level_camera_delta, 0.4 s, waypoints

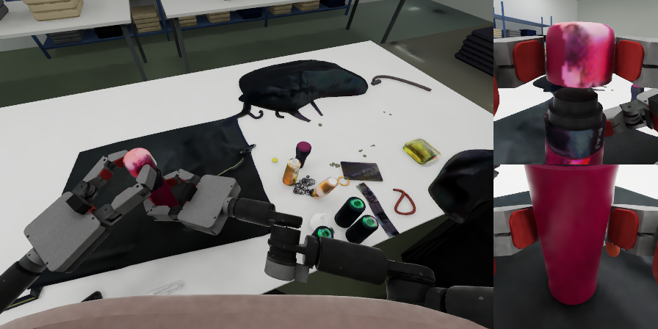R -271 569 337, -86 35 37, 39 0 92, 47. L -266 419 336, 58 -16 80, 81 0 -58, 42. Base. Camera 677, 0 79 61, 100 0 0

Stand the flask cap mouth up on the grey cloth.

R500500500500500500530 L497501499499499500477 B500500500
